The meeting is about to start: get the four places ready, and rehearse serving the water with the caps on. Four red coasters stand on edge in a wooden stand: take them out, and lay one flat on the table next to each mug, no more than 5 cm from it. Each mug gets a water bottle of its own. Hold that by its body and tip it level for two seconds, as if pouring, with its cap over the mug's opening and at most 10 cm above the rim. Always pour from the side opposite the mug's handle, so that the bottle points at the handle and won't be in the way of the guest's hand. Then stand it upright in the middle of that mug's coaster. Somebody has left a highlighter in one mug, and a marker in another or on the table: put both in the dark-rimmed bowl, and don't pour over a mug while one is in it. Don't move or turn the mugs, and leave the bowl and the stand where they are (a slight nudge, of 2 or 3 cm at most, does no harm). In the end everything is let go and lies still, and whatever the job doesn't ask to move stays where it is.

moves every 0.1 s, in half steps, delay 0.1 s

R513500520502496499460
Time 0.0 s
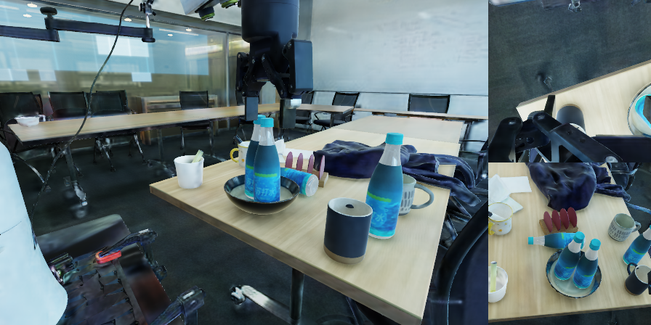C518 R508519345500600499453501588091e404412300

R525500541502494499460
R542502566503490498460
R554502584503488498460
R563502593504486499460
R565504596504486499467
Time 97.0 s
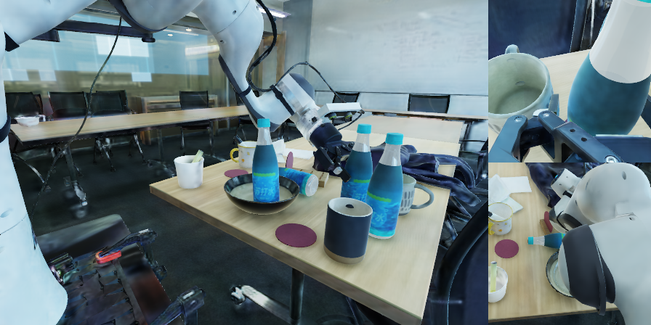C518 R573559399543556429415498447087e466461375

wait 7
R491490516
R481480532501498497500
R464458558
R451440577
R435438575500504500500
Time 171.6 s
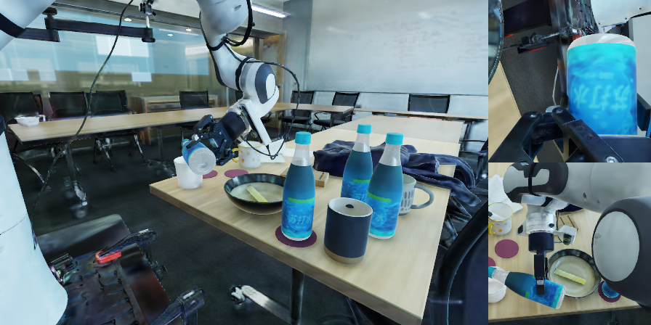C518 R466549408440545434455413482065e467450367

R502504503
R502504503
R502504503
R502504503
R502504503
R501504504
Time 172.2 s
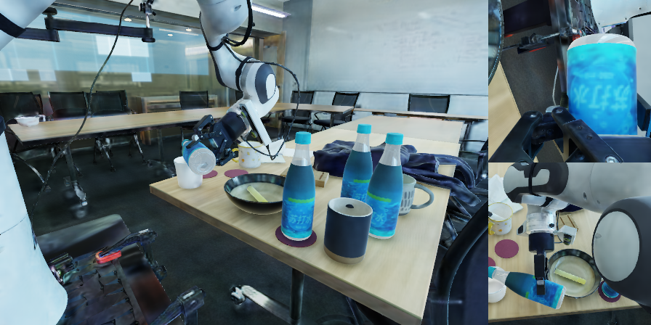C518 R466549408439545434455413482065e467450367

R501504504
R501504504
R502504503
R502504503
R502504503
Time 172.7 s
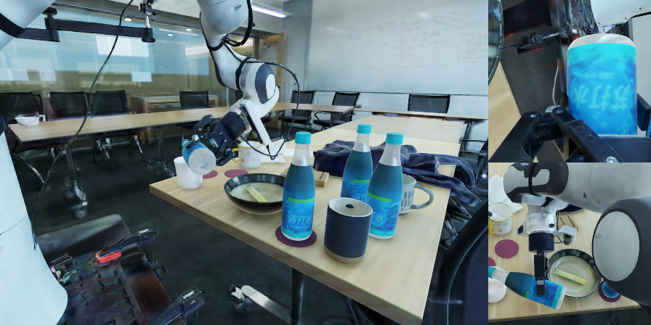C518 R466549408439545434455413482065e467450367

R503502505
R503502505
R502502503
hold
hold
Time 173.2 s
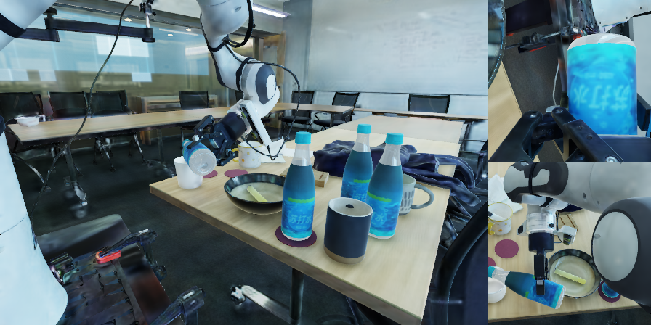C518 R466550409439545434455413482065e467450367

hold
hold
hold
hold
hold
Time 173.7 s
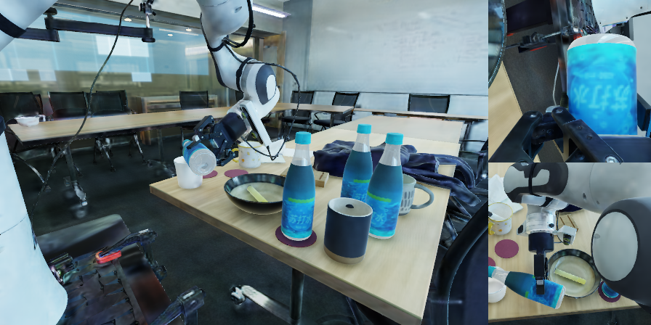C518 R466550409439545434455413482065e467450367

hold
R500494514508500502490
R503488529516502506490
R504478553529504511490
R507470570537506516490
R510464583546508517490
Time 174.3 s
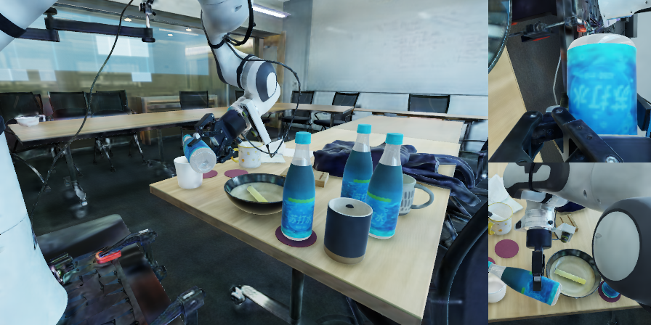C518 R466548414437548439457413475065e468450366

R512462589550508520490
R508472562536506514490
R508474562537506516490
R504476570542504515490
R503476583550506517490
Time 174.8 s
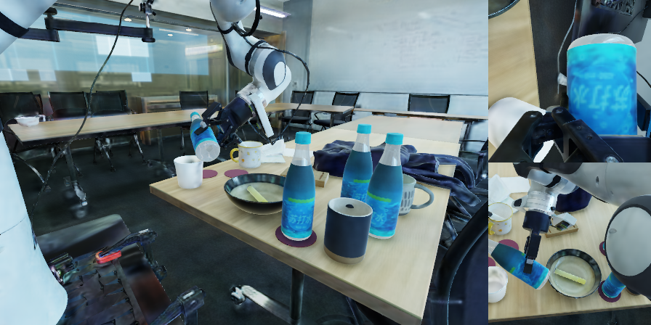C518 R468543428429555456464418455065e470450364

R504476589553506517490
R506482590556504518490
R506486590556504518490
R503494590556504518490
R501502591556504518490
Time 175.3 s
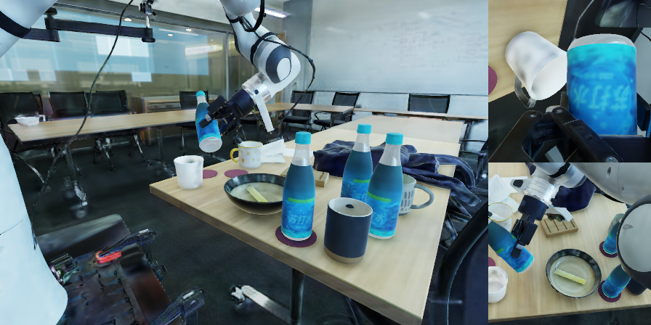C518 R468538445422559478470434431065e473450362

R499510588556502515490
R499516588556502515490
R494524584556502515490
R490532582556502515490
R484548576559500516490
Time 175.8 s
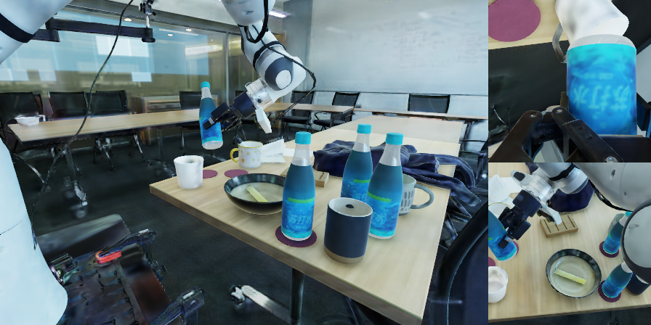C518 R468540463416555502473462411065e477456361

R478560571559498516490
R470574556553498515490
R465580545546496515490
R468570534538496513490
R469560526529496511490
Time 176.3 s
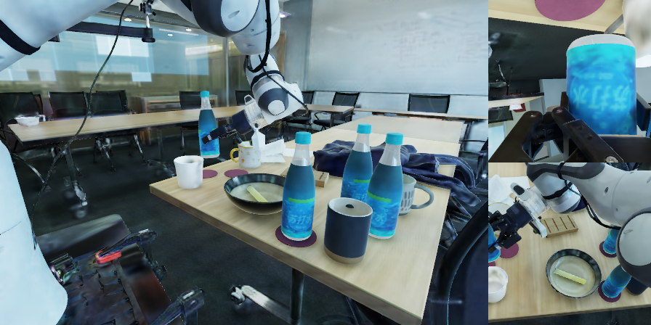C518 R464552472412546515477487404065e481465362

R476550521523496509490
R482540520519496507490
R487534516516496506490
R490522514512498504490
R492522510508498502490
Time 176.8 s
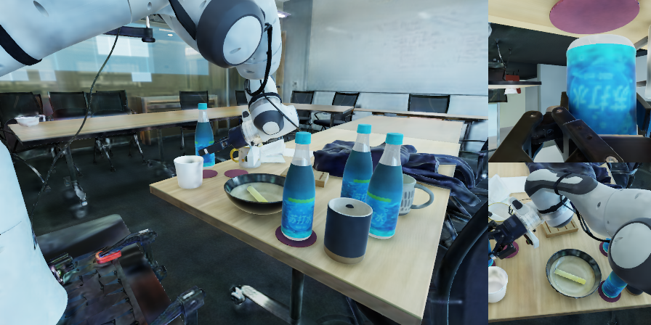C518 R460561474410539518479497402065e483474364

R493520507
R494520506
R494522506
R493526504
R492528506
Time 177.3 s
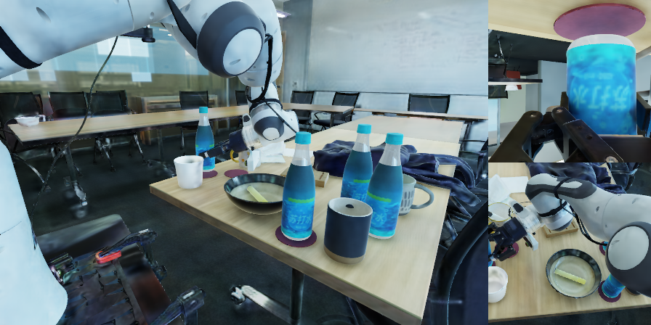C518 R461563475409537519479499402065e483477364

R491524504
R491520504
R492514503
R493512504501496494490
R495510503501496494490
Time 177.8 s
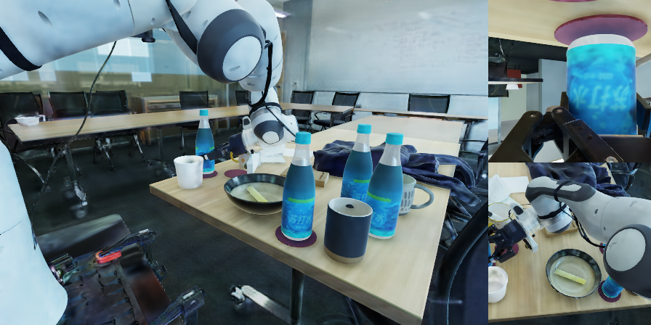C518 R460565475409537520479499402065e483479365

R494510502
R496512498
R499510496
R504508495
R505504497
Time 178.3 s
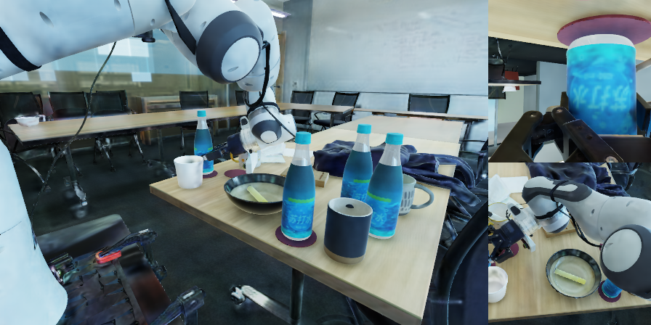C518 R459566476409538518480500402065e482479366

R503500498
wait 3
R501502497
R499504498
R499504498
R499504498
R499504498500500500525
R499504498500500500525
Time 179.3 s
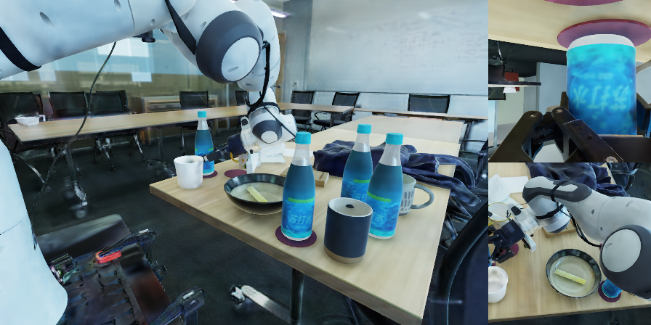C518 R459567475410539518480500402065e482479366

R499504498500500500525
R499504498500500500517
R499502498500500500507
hold
hold
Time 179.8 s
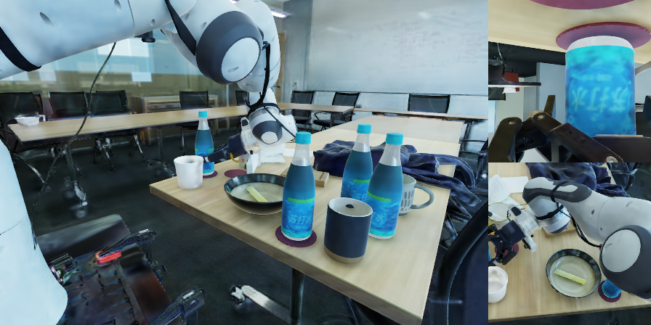C518 R460567475410539518480500402091e482480366

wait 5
R515494497
R533486495
R549480491
R558472485
R563468482
R564468481
R577458489498502497500
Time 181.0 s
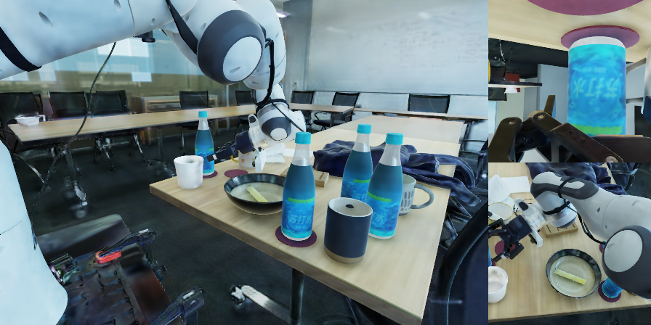C518 R468564474410540519480502402091e483479365

R589448500497506488500
R593434519494510473500
R592422532491512462500
R582416546489514455460
R572418557488518450460
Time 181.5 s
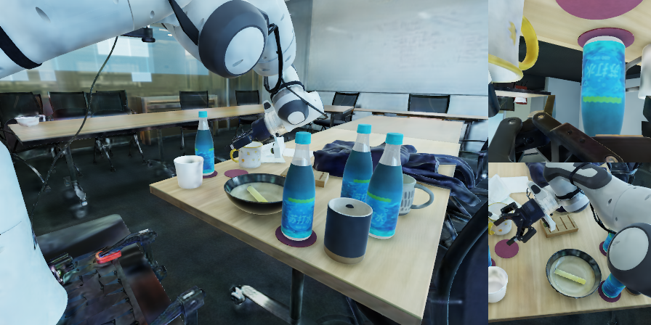C518 R486553477419553524475506403087e482475364

R560428563489520447460
R553438563490520446460
R545450559491520448470
R539460551490520453480
R528474534491518465491
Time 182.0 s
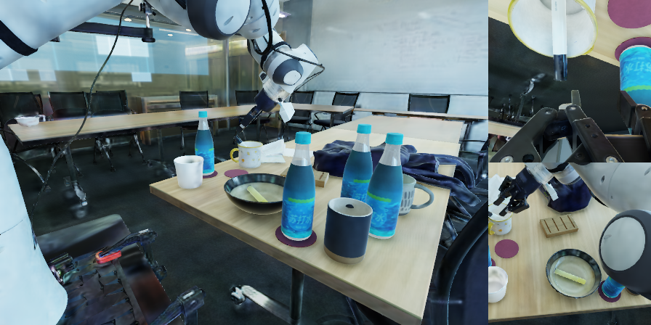C518 R496541491443577530468513406035e476464368

R522490529493518471500
R517502525494516473500
R513510520494516477500
R502516511494512485500
R497518502494510492500
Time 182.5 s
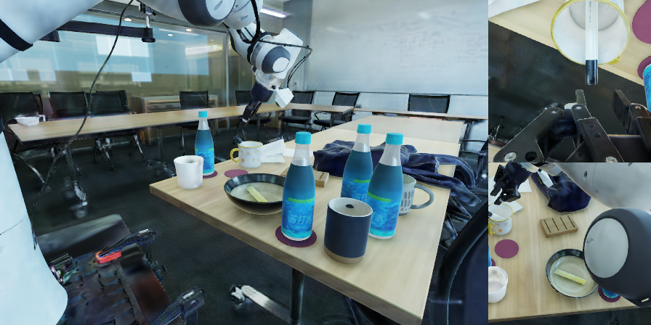C518 R499540498458585533465518408036e471461371

R497518495495508496500
R497518492494508499500
R497520492494508499500
R495520496494506499500
R495518496494506499500
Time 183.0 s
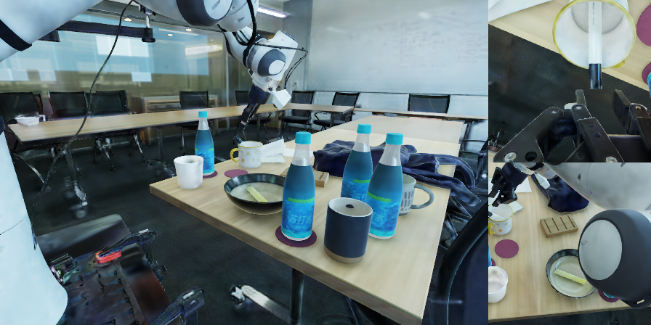C518 R497542499460586532465518408036e469461372

R498514497496506501500
R501512497496508501500
R502510496496508501500
R502510496497508499500
R501510497497508499500
R499508496497506499500
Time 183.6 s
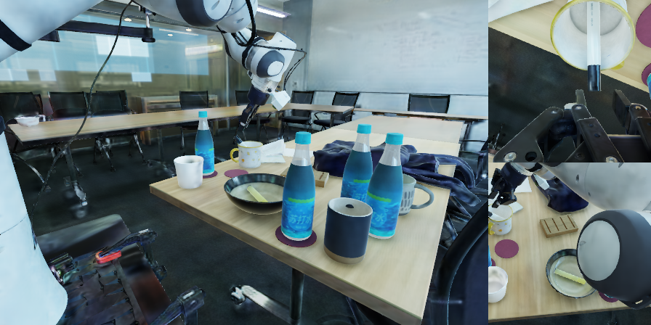C518 R497543499461586532464518408036e469461372

R499504496
R499500496
R501496497
R501496497
R499494496
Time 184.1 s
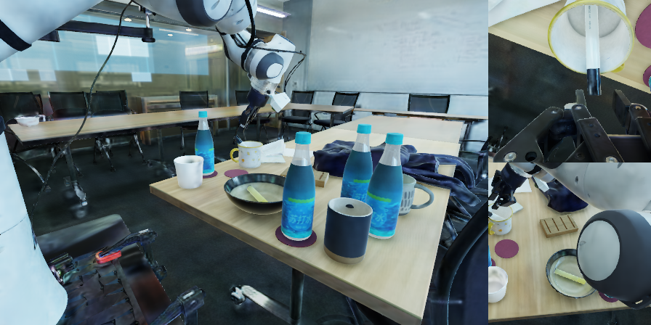C518 R497545499462587532462517409036e469461372

R499496496
R498496497
hold
hold
hold
hold
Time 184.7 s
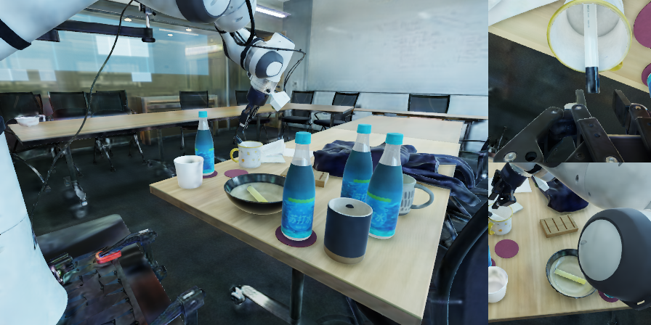C518 R497544499462587532462517409036e469460372

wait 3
R493518507
R486534515502498503500
R479546519
R478550525
R479548526504498502500
R485534525506498501500
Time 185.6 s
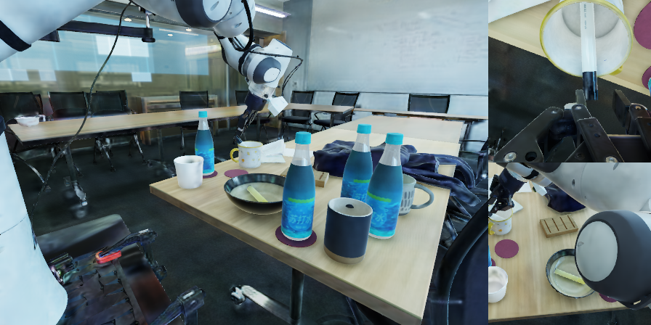C518 R494550499461587531462516409036e469462373

R490528524506498501500
R492522520506496501500
R492522520506496501500
R492524520507496503500
R491524523507496503500
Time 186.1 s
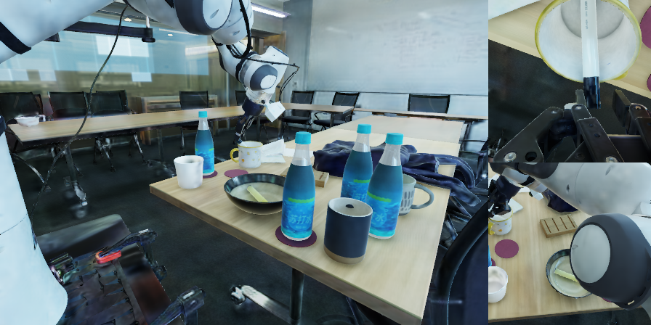C518 R493553500461587532462516409036e468464374

R490524524507496503500
R491520523507496503500
R493514522507496503500
R496508522507496503500
R497504521507496503500
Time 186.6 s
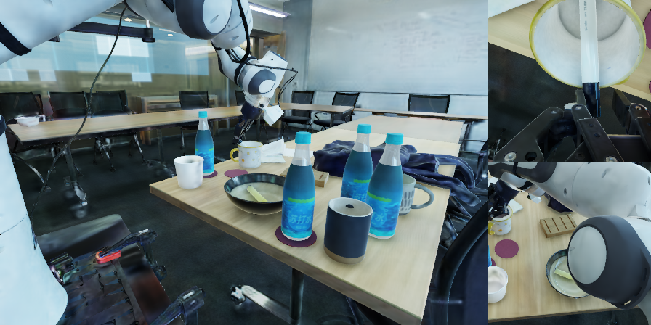C518 R492557501461587531462516409036e468465374

R497504521507496503500
R497504521507496503500
R499504520506496501500
R501502516
R502500511
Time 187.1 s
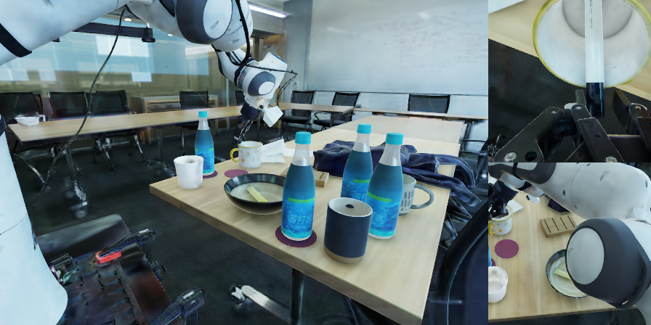C518 R491557502460586532463517409036e468467375

R501496504
R500496500
R499496496
R498496494
R498498494
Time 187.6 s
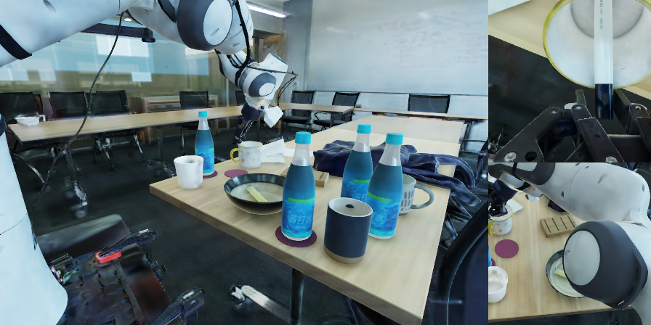C518 R492557504460585534463519409036e468469376

R498500494
R498500494
R499500496
hold
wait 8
R501500497500500500465
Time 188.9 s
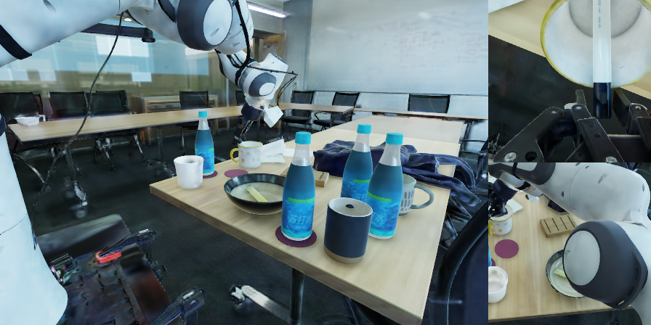C518 R491557504460585533464518409036e468469376

R501500497500500500465
R501500497500500500469
R501500497500500500480
R501500497500500500482
R501500497500500500482
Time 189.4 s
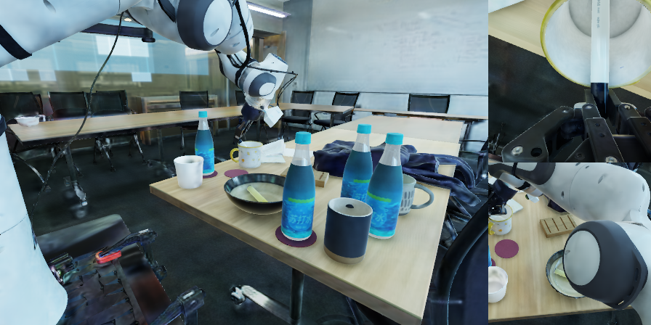C518 R491557504460585533464518409019e468469376

R501500497500500500482
hold
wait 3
R494476502
R491452504
R480414506
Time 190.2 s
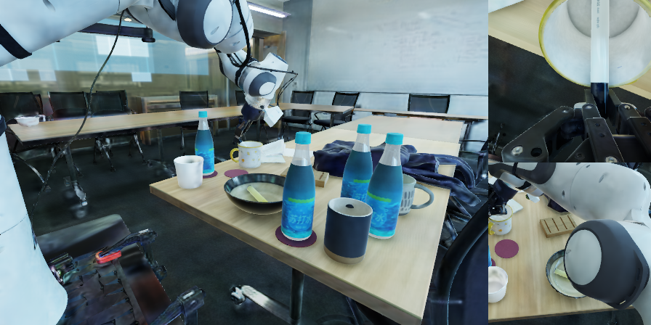C518 R491556503460586533464519409019e468466375

R468384507
R458358499497504499490
R453346491496506501490
R466376460489510498490
R478412432485514496490
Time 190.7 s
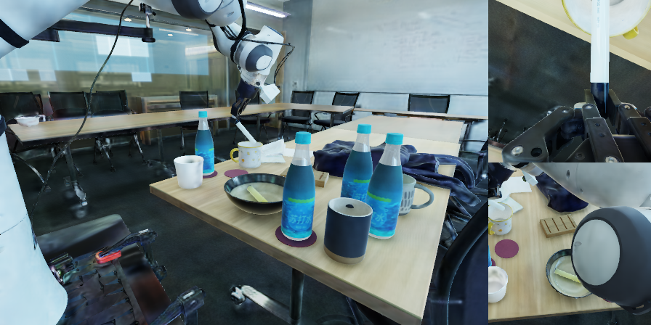C518 R487532504462586534464520409019e465455371

R493444411481516493490
R499474423484514494490
R507492418483514492490
R511504416483514490490
R515510408482516488490
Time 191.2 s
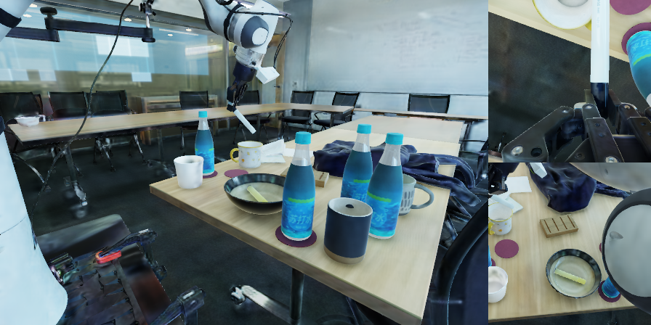C518 R487525491466590528459513409019e461441364

R514508428488514489490
R515508429488516489490
R517512428489516488490
R519518422488516486490
R513514438492514488490
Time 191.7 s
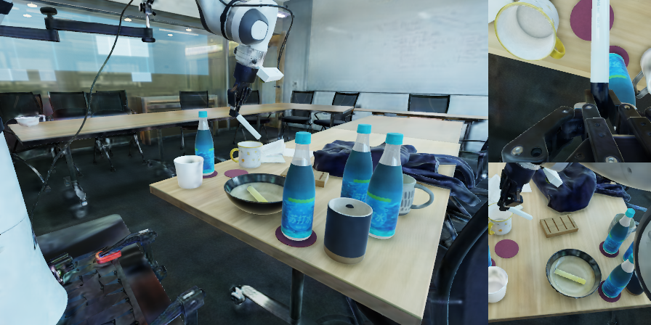C518 R490529474473594520453505412019e458432356

R513514438492514488490
R515518437491514487490
R519522429491516487490
R516516446494514487490
R516518446494512487490
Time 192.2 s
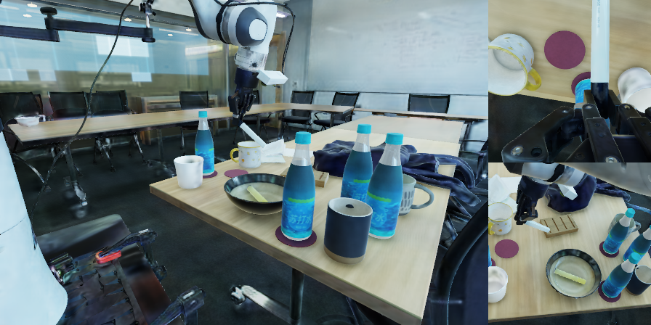C518 R493534460479597514449501414019e454426351

R517520443494512487490
R520524436493514486490
R516518453495512489490
R517522450497512488490
R517524450497512488490
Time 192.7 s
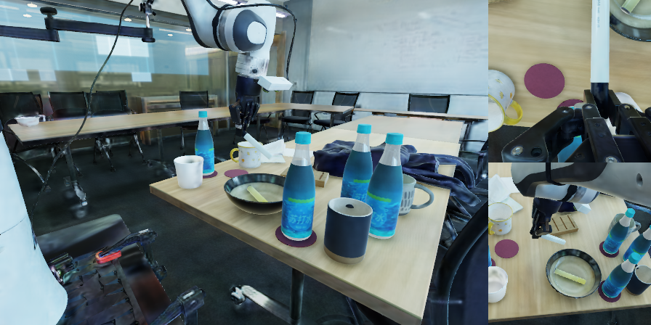C518 R496540446484598509444498417019e451422346

R521530442495514486490
R517522457497512488490
R518528459497512488490
R518532459495512486490
R522540454495512486490
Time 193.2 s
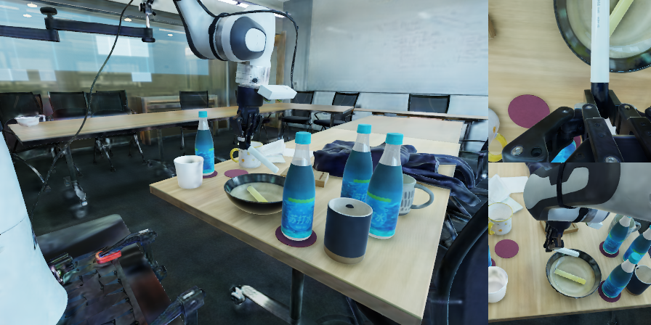C518 R499548433490599504439497421019e450420343

R518532469497510488490
R514534478498508489490
R514532488500508490490
R514532495500508490490
R514532503502506492490
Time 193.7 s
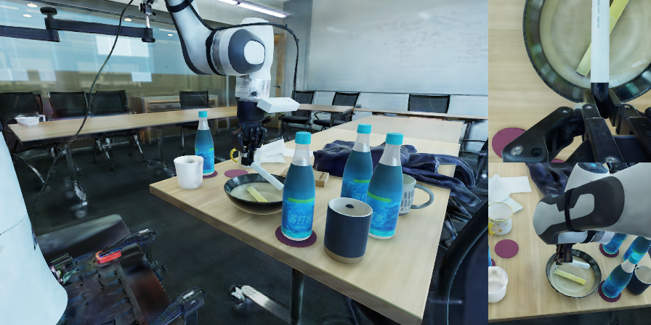C518 R501557421494600500435496424019e450420342

R514526510503506493490
R513524523503504493490
R513522530504504495490
R512522535504502495490
R510524537504502495490
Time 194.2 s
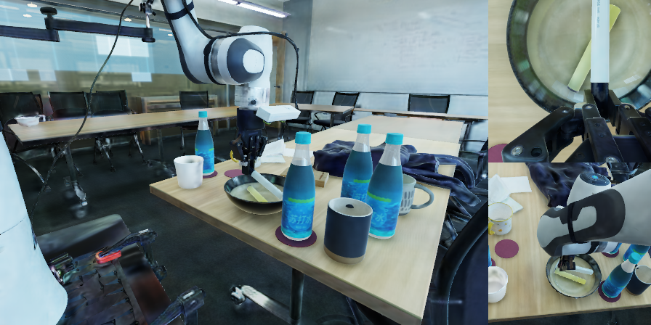C518 R501561418495600499434496425019e451421343

R513524537504502495490
R513524537504502495490
R513520537504502495490
R511514538504502495490
R511508538504502495490
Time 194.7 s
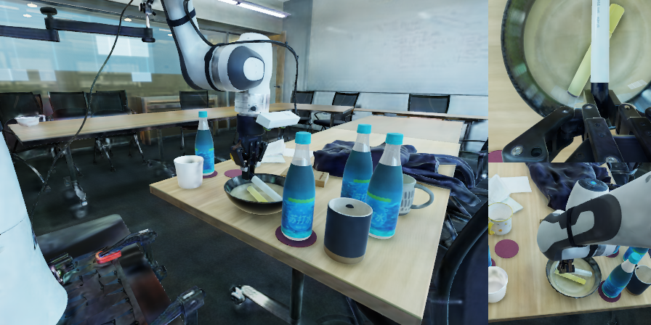C518 R502565417495600499434496425019e452422344

R511504538504502495490
R511502538504502495490
R511502538504502495490
R511502534
R511504527
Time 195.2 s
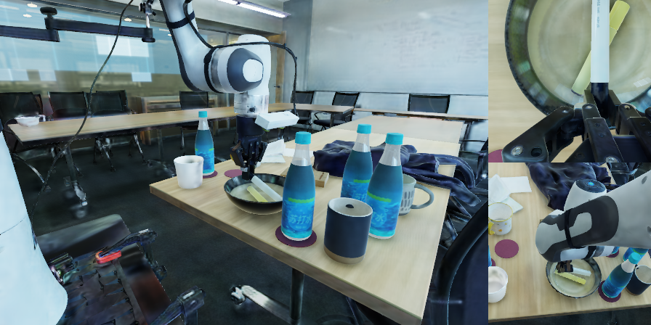C518 R502565420497600500434498425019e453423345

R510504518
R508504509
R504502502
hold
R498496497
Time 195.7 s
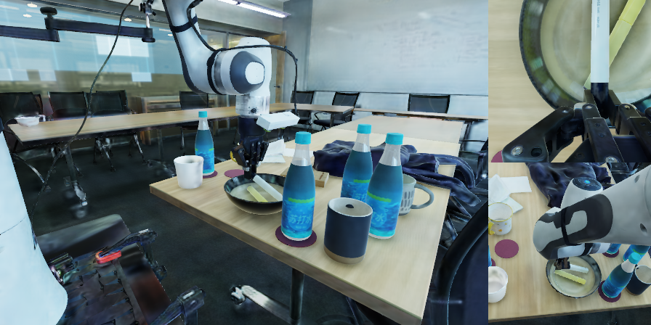C518 R503566423498600500433499426019e454424347

R498496497
R498496497
R498496497
R498496497
R498496497
R498496497
R498496497
R498496497
R498496497
R498496497
R497498495
R497500495
R495500496
R495500496
R497500495
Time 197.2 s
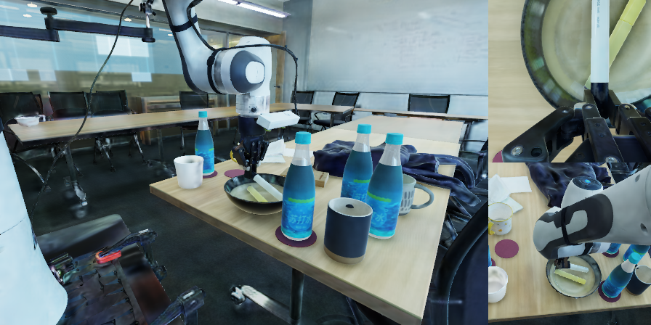C518 R503566422498600500433499426019e454424347

R498500497
hold
hold
hold
hold
R500500500500500500515
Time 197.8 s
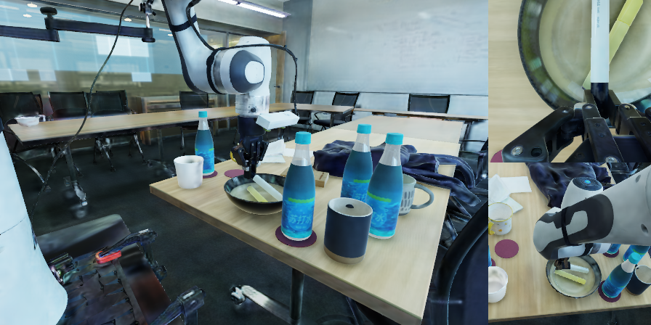C518 R503566422498600500433499426019e453424346

R500500500500500500515
R500500500500500500515
R500500500500500500506
hold
hold
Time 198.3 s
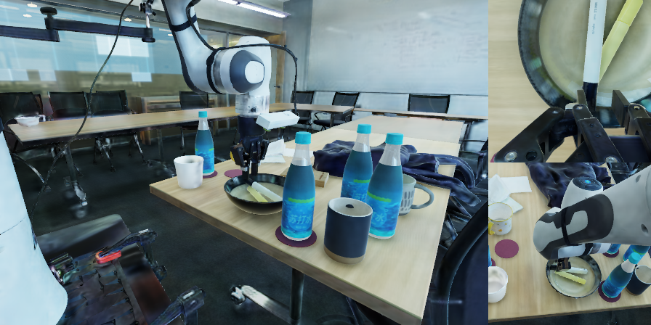C518 R503565422498600500433499426034e453423346

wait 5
R498478501
R497454502
R510418493506506501500
R522388485511512505500
R542374466518524509500
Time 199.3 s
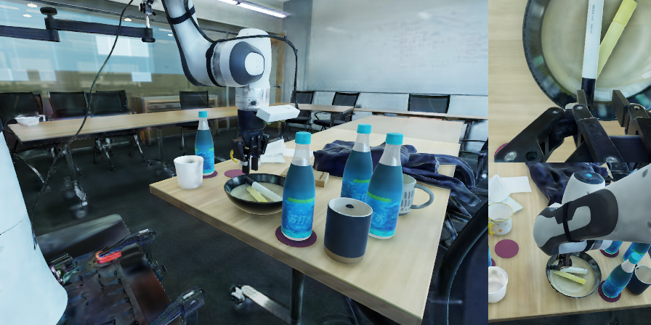C518 R504559422498600500432499426034e451421343

R560372452525530512500
R572382439529534514540
R578394433532534515540
R582408428533536516540
R588416426534536515540
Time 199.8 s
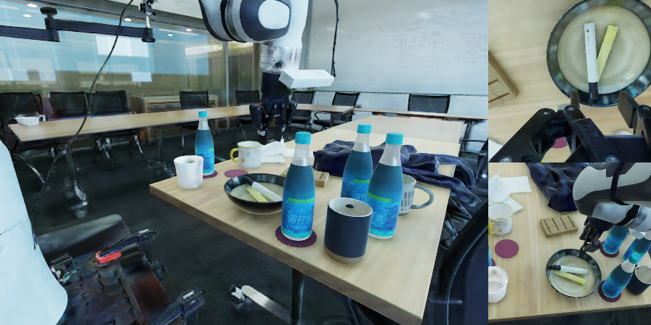C518 R517537412492598516419503442052e444414331

R581432433533532514534
R574446442531528510524
R567454452530526509514
R546468476522516507500
R548474475522516507500
